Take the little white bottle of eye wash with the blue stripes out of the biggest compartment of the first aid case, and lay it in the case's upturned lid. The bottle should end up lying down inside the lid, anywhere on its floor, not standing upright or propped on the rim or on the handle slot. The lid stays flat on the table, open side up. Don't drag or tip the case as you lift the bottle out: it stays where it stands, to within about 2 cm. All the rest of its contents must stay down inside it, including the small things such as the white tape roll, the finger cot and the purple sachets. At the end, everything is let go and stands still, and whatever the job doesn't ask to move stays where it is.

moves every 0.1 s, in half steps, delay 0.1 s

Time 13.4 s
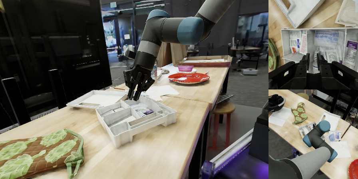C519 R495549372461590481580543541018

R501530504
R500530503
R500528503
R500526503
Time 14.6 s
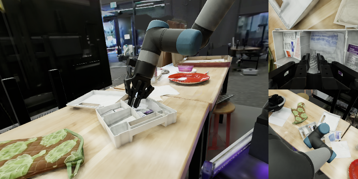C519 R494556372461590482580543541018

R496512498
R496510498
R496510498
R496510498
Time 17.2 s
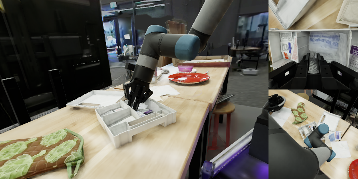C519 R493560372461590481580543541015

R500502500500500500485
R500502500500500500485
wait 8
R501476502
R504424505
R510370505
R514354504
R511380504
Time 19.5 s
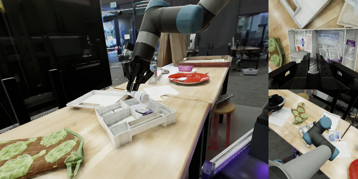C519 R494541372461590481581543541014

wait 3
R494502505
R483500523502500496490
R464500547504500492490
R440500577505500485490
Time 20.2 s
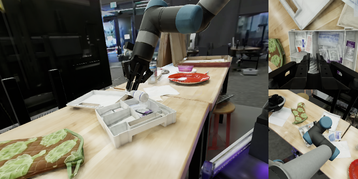C519 R494540373461590482581543541014

R419502605507500478490
R397504629509500474490
R382510648511500470490
R369516658514500467490
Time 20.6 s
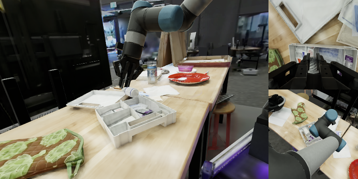C519 R485540385468594484584535542014

R363524663516500466490
R361532660517500465490
R364540652517500465490
R374544639516498466490
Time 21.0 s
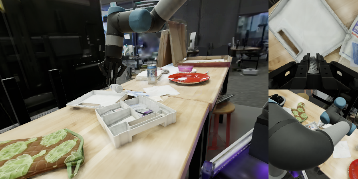C519 R469542405481598490587521544014

R385546621515498469490
R402544601514498473490
R421540577512498477490
R443534554509498482490
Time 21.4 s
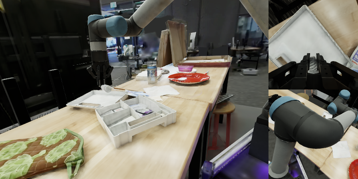C519 R454546421494600497589507545014

R463524531505500488490
R479518515502500493490
R490512506
R494510500
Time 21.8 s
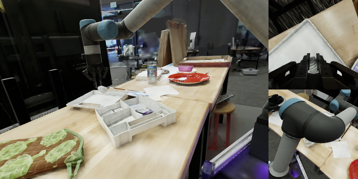C519 R449548427499600500589501545014

R497508497
R499508496
R499506496
R499506496
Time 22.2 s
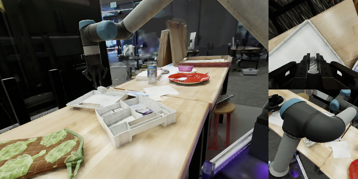C519 R449549427500600500589500545014

R500504497
hold
hold
hold
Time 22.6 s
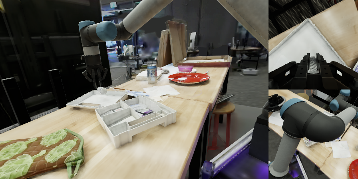C519 R449550427500600499589500545014

hold
R500520500
R500558500
R500576500
R500568500
R500550500
R502530499
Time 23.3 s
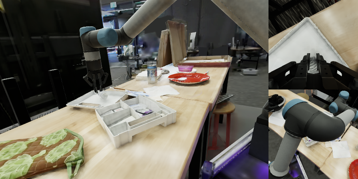C519 R448557427500600500589500545014

R502516499
R502508499
hold
hold
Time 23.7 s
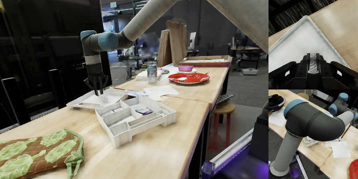C519 R448560427500600500589500545014

R500496500
R500496500
R500496500
R500496500
R500496500
R498494501
R498494501
R498494501
R498496501
R498496501
R498496501
R498496501
hold
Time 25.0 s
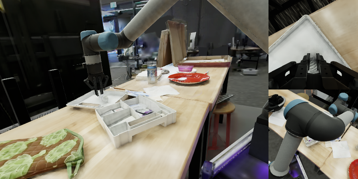C519 R449560427500600499589500545014

hold
hold
R501498502500500500540
R501498502500500500540
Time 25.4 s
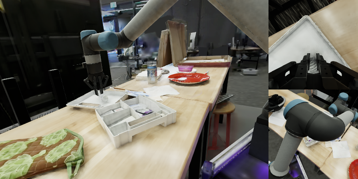C519 R449559427500600499589500545014

R501494502500500500540
R500490500500500500540
R500470500500500500540
R500450500500500500540
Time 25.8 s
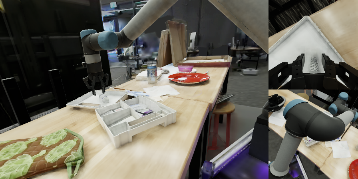C519 R448559427500600500589500545046

R501426502500500500532
R501408502500500500531
R503402500500500500523
R502402499500500500509
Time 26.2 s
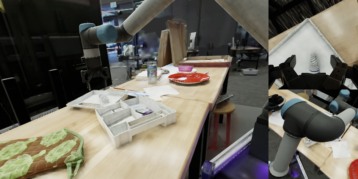C519 R448551427500600500589500545080

R502428499
R502452499
R503474500
R503488500
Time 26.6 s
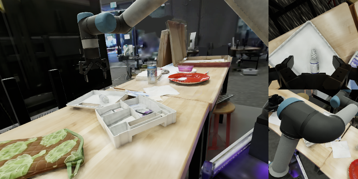C519 R448541427500600500589500545085

R503496500
hold
R500504500
R500506500
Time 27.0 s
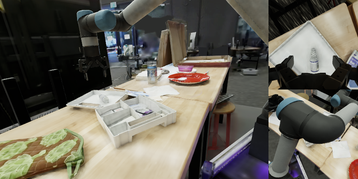C519 R448539427500600500589500545085

R498506501
R498506501
R500506500
R500506500
R500506500
R500506500
R502504499
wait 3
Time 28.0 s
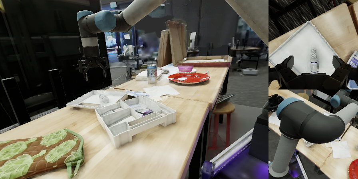C519 R448540427500600500589500545085

hold
hold
hold
hold
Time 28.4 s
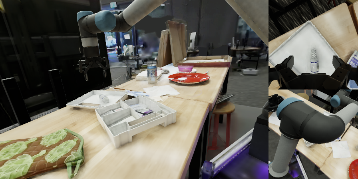C519 R448540427500600500589500545085

hold
hold
hold
hold
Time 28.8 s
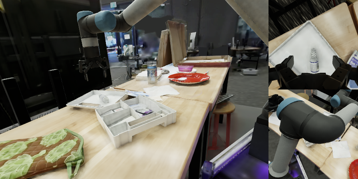C519 R449540427500600500589500545085

hold
hold
hold
hold
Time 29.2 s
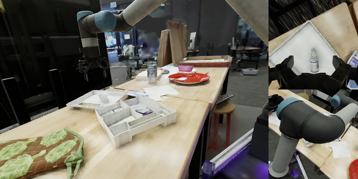C519 R449540427500600500589500545085

done
